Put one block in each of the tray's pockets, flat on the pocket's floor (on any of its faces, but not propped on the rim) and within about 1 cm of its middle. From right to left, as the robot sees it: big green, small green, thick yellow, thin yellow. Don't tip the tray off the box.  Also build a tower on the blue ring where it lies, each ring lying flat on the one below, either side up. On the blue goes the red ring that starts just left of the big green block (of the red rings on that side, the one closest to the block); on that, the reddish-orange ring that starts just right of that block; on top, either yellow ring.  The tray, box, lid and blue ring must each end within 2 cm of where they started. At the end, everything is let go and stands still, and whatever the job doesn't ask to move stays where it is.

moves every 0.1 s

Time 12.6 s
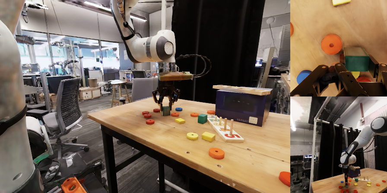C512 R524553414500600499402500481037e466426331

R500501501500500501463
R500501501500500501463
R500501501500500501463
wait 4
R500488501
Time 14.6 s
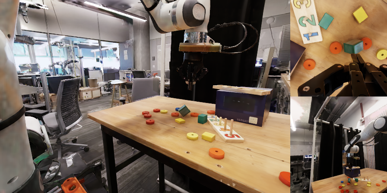C512 R550526403494600505403493525000e467423323

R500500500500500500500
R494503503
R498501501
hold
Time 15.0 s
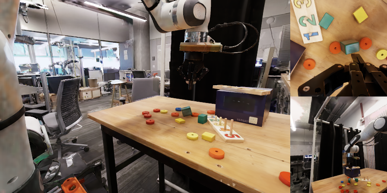C512 R549526403494600505403493524000e468424323

hold
R499503501498508502540
R499506502496516504540
R499508503494522506540
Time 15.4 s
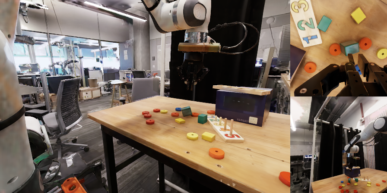C512 R548526403492600504406492532015e468424323

R500509505493524507531
R501509507492525508523
R502509508492526508515
R503509508492527508506
